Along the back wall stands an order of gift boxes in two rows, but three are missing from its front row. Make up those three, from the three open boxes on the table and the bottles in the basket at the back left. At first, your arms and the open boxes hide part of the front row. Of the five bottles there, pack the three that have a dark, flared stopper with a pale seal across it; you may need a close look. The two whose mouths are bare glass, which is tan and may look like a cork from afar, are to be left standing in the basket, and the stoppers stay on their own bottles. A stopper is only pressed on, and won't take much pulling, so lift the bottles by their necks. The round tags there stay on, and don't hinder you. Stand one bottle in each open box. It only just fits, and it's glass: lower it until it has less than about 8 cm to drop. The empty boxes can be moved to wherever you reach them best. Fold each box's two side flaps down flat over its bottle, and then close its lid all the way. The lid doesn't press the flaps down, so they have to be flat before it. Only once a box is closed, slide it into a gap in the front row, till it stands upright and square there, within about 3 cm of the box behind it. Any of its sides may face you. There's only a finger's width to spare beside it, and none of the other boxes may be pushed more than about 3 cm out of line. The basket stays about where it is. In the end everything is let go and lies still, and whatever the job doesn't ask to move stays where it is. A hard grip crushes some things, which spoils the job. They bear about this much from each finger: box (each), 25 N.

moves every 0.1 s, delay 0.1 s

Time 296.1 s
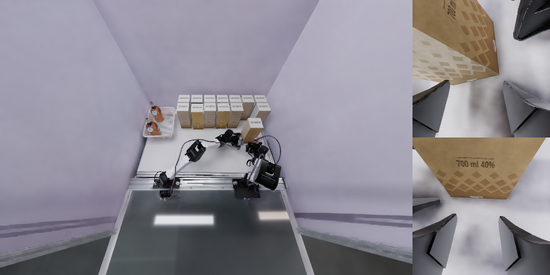C558 R599727369499539592600501500059 L583731384595530512493554416075

L487471514503497496500
L485473516503496497500
L484473517503496497500
L484471519503496496500
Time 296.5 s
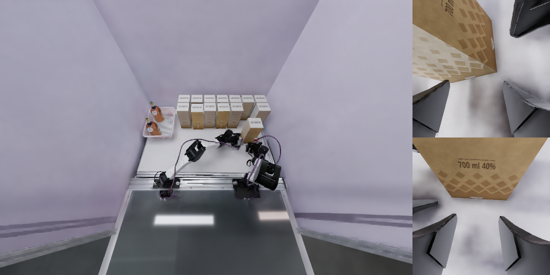C558 R599726369499539592600501501059 L582732383594531512493554416075

L486471518504496496500
L488471517504496496500
L490471515504497496500
L491471515504497496500
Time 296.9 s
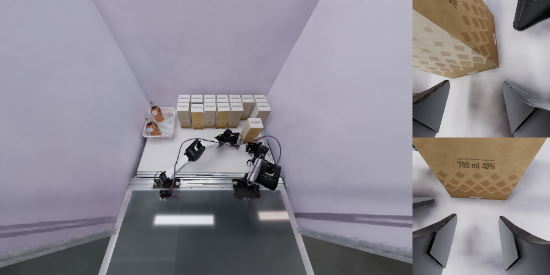C558 R599726369499539592600501501059 L580732384594531513494554416075

L491471515504497496500
L491471515504497496500
L492472514504497496500
L495476511503498496500
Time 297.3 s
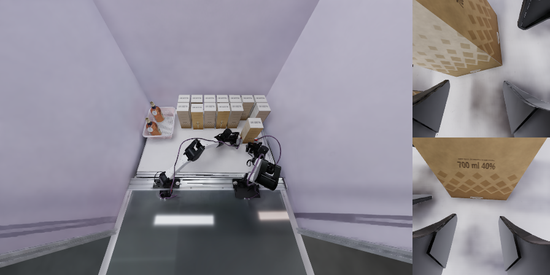C558 R599726369499539592600501501059 L579729386594530514495554416075

L498487505502499498500
hold
L502511496
L501512496
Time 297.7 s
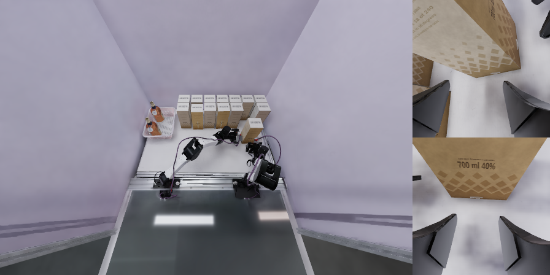C558 R599726369499539592600501501059 L578721389595525517499557418075

L501512497
L501511497
L500511498
L500511498
L499511499
L499510500
L499509500
L500509500
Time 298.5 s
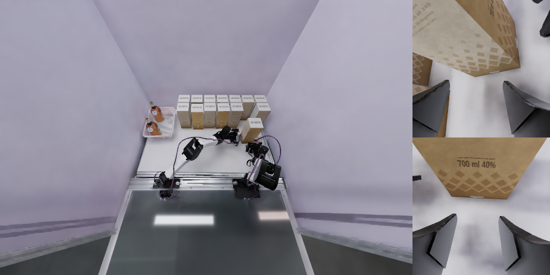C558 R599727369499539592600501501059 L578722389595526517499557418075

L501508499
L501507500
L500504500
hold
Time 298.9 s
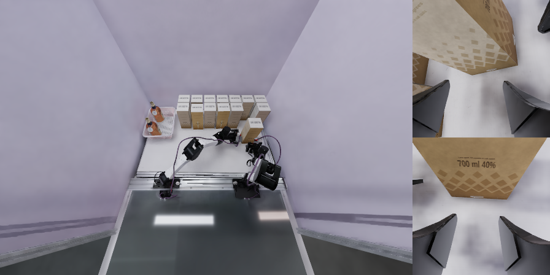C558 R599727369499539592600501501059 L578725389595528517498556417075

L501496501
L501495501
L501495501
L501495501
L501495500
L501495501
L501495501
L501495501
R501494514505501499500 L493490499
R502488529510501498500 L484485497
R503487531511501498500 L483485496
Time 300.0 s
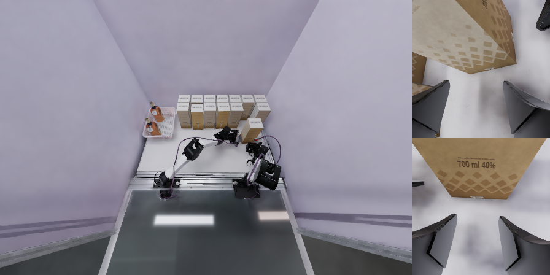C558 R599727370499539592600501500059 L577726389594529516498555417075

R500478532513498496500 L476472494
R498464531517496495500 L472453497504500495500
R495457531519493494500 L468446498505500494500
R492460530519492495500 L469444500505501493500
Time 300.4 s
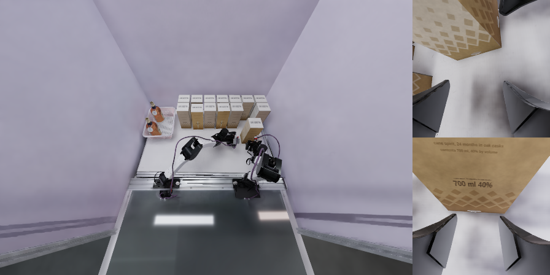C558 R599725376500532595600499501059 L570729386593534516496552415075

R504464528520496495500 L481454500505502493500
R515465526522500496500 L489470498504502495500
R510481528518501498500 L495482497502503497500
R502493531514501501500 L497489495501503498500
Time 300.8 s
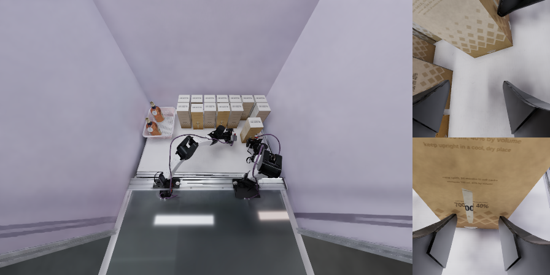C558 R601721381499521598600497502059 L565718387594529519500555417075

R496500532510502501500 L497488495501503498500
R495494541510502501500 L497488496501502498500
R494485549511501499500 L497488497
R495479557512501499500 L498485499502501498500
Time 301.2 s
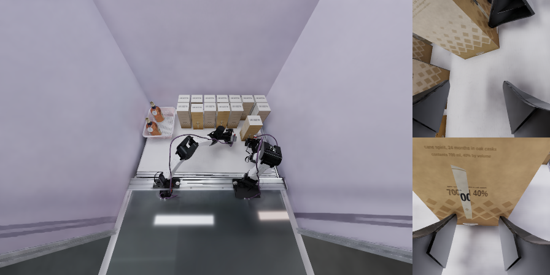C558 R600727387500520598600500500059 L564719386594529517498554416075

R496479559512501499500 L499486501502501498500
R496482558512501499500 L499491502
R496487555510501500500 L499499502
R496490554509501500500 L499505501
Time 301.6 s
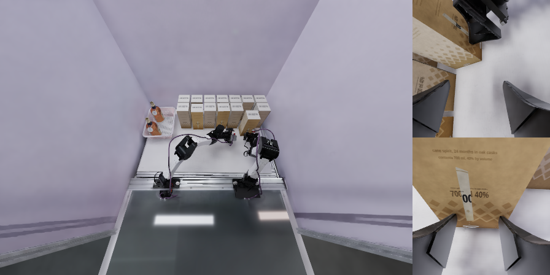C558 R600725402500514599600500500059 L564714386595526516498556417075

R495492554508500500500 L500506500
R494488551508500499500 L500506499
R493486548508500499500 L500506500
R493488533506500500500 L500506500
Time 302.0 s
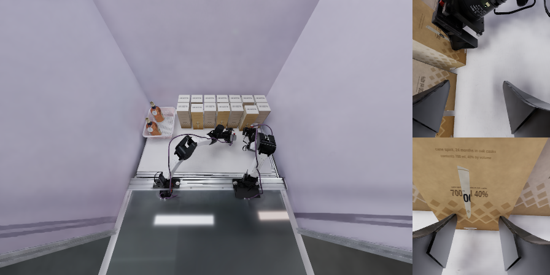C558 R600724418500508600600499500059 L564714386595526516498557418075

R493490521504500500500 L500506500
R494493512503500500500 L500505500
R494494509503500500500 L500506500
R495497499502500500500 L500506500
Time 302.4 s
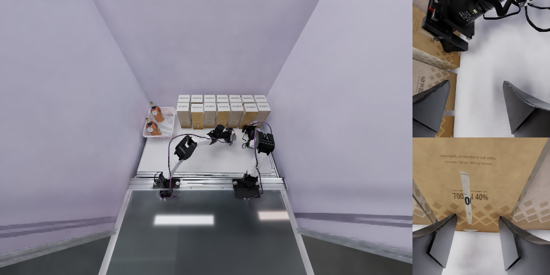C558 R600723421500507600600499500059 L564714386595526516498557418075

R495500488500500501500 L500505500
R495503479499500501500 L500505500
R495505473498500501500 L500505500
R497498475499500500500 L500505500
R499488482 L500505500
R500485486504499499500 L500505500
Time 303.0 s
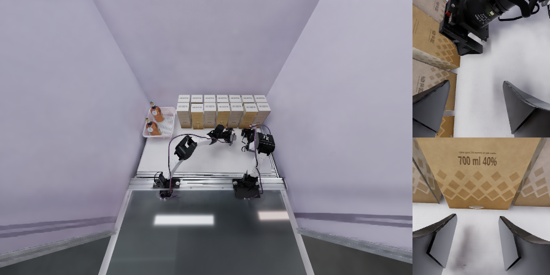C558 R598729414500515599600501500059 L564714386595526516498556417075

R499487488504499499500 L500505500
R500490488503499499500 L500504500
R501491488 L500504500
R501489489503499499500 L500504500
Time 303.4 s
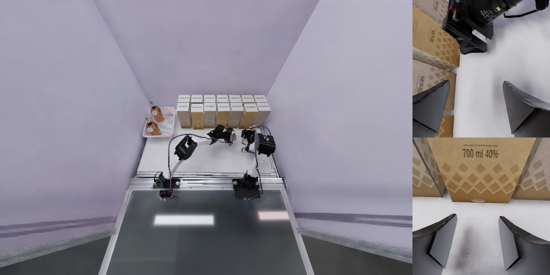C558 R598729410500515599600501499059 L564714386595527516498556417075

R501489489503499499500 L500503500
R500488491503499499500 L500502500
R499488494504499499500
R499488496504498499500
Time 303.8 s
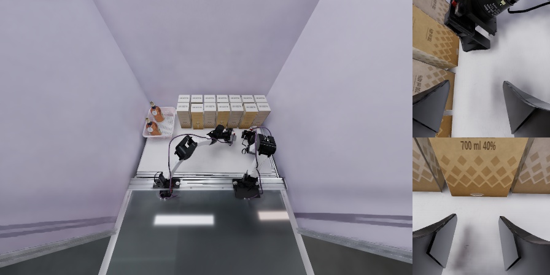C558 R598730408501516599600501499059 L564715386595527516498556417075

R499489497504498499500
R499490497504498499500
R499489497504498499500
R499490498503499499500
